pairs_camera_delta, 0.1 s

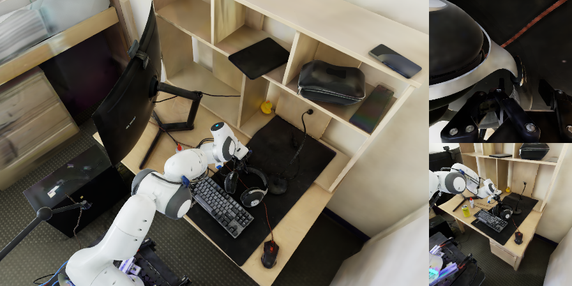R 173 139 1516, 47 63 63, 8 -74 67, 55. Camera 1368, 0 -55 -83

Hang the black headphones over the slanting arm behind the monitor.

position x=+3 y=+0 z=-1 rotation rx=+0.0 ry=+0.4 rz=-0.3 grip=-41
